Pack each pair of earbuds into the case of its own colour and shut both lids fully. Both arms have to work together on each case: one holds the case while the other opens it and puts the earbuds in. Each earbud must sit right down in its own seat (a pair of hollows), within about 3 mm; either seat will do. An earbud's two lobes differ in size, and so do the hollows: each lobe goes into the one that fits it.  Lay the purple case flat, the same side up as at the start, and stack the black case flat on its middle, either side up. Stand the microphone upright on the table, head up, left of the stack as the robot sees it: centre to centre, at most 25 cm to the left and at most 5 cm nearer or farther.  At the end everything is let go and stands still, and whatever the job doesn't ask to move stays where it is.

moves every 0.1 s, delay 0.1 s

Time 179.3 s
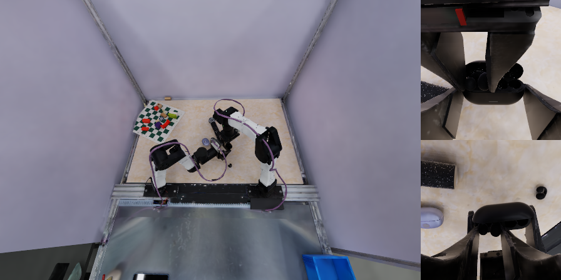C560 R516713365515599503553495415026 L519716363581504558558499419069

R502499500
R501498500
R500497500
R500498500
R500498500
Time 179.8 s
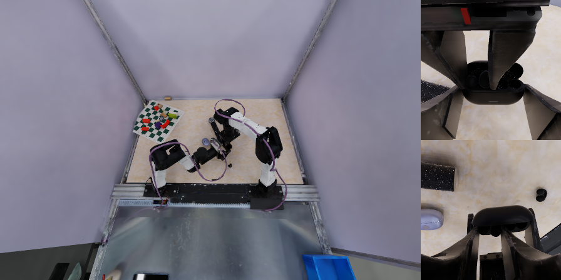C560 R517713365515599504553495415026 L518716363581504558558499419069

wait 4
R500499500500501500514
R500499500500501500508
R500499500500501500505
hold
hold
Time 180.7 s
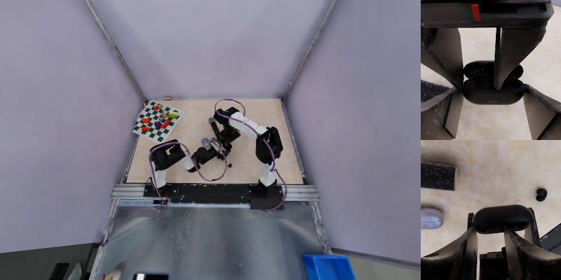C560 R517713365514599504553495415034 L518716363581504558558499419069

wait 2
R499492499
R498485499
R495477497499496500507 L491499508500497500490
R494473493498490500507 L481499517500493500490
R494488484494475499505 L458499535500487500490
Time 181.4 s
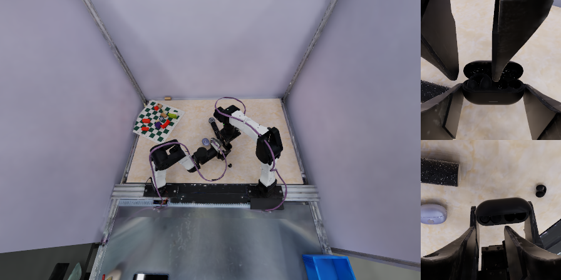C560 R516708366514599505553497415037 L518716364581504558559499419069

R496506475491462499500 L439499549500481500490
R495522469488450498500 L425497558500477500490
R494531466487443500500 L423491560501476499490
R491532469488440502500 L425489558502477498490
R490533471489438504500 L426491557502477498490
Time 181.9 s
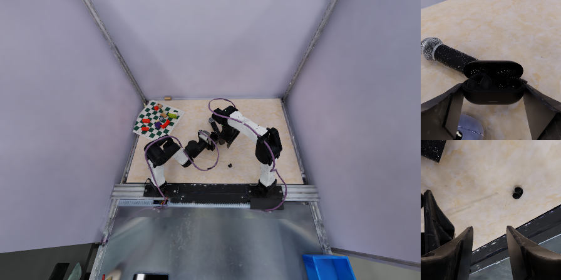C560 R517709358514599500583489445040 L495717384563506577577499437069

R489533473490437505500 L426494555501477499490
R489534474491437506500 L428496554501478499490
R489534475491437507500 L442496545501482499490
R489534476491437507500 L456497538500486499490
R489534477491440508500 L477503521498493500490
